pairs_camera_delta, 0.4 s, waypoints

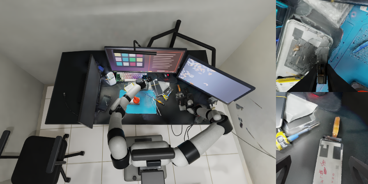R 367 39 1223, -19 -36 91, 96 -28 9, 89. L 31 -41 1315, 15 29 94, 45 83 -33, 15. Camera 1248, -1 -38 -93

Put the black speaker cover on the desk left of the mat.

R: position x=+0 y=+0 z=+0 rotation rx=+0.0 ry=+0.1 rz=+0.0 grip=+1 | L: position x=-1 y=-1 z=-56 rotation rx=+0.5 ry=-0.4 rz=+0.0 grip=-6
